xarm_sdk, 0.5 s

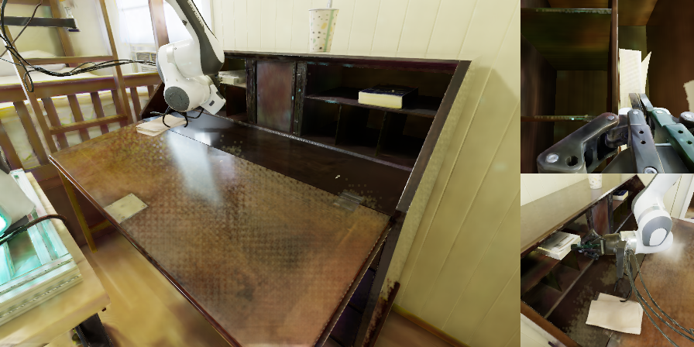R 715 147 142, 85 53 0, -1 1 100, 0. Camera 67 -669 284, 65 60 -47, 68 -73 0
arm.set_servo_cartesian([715.1, 147.4, 142.0, 89.8, 0.4, 122.0])
arm.set_gripper_position(4)

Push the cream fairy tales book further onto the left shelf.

arm.set_servo_cartesian([644.3, 136.7, 150.7, 90.1, 0.1, 121.6])
arm.set_gripper_position(612)
